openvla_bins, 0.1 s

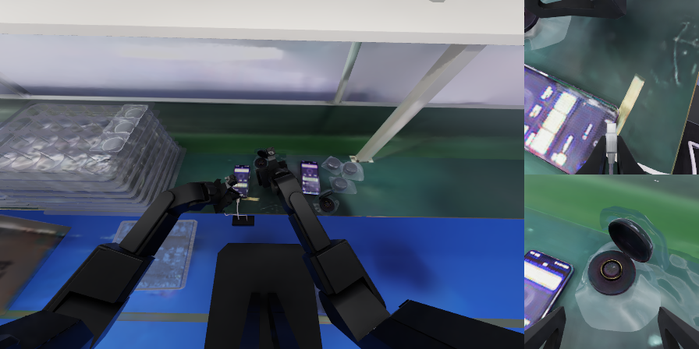R 19 -25 598, -31 -35 89, 93 -32 20, 71. L -95 81 560, 63 11 77, 40 80 -45, 8. Base. Camera 569, 1 -49 -87

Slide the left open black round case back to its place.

127 128 130 128 128 128 184 128 128 128 128 128 128 0 128 128 128
